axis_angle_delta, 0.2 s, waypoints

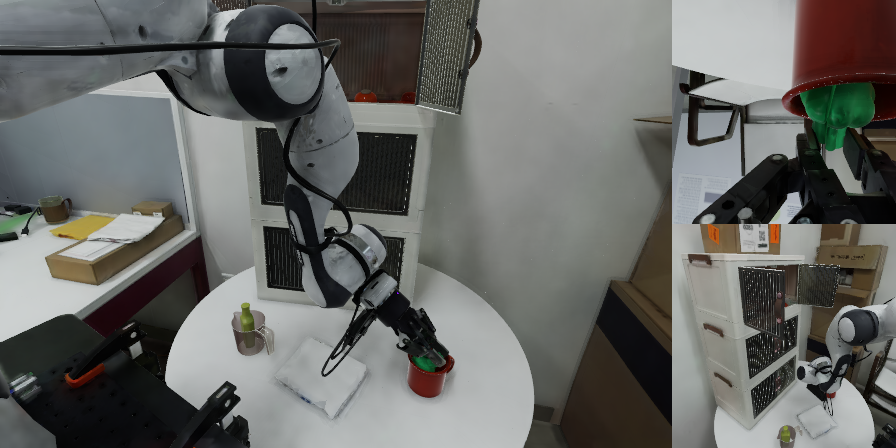R 588 -297 106, -1 -84 -54, 100 2 -5, 25. Camera 24 -371 624, 79 47 -40, 51 -86 2

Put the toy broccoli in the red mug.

position: 0.9 0.0 -2.0; rotation: 0.55 -0.76 0.34 0.8; gripper: 0.0
